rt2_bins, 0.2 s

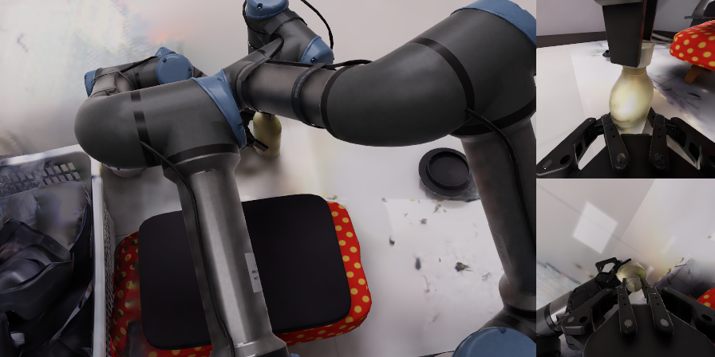R 667 -24 164, -1 0 -100, -83 -56 1, 31. L 663 -27 52, -47 -75 -47, -85 53 0, 60. Camera -125 100 1213, 50 -8 -86, -16 -99 0

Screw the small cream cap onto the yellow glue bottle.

0 128 128 126 128 128 128 255 128 128 128 128 128 128 200
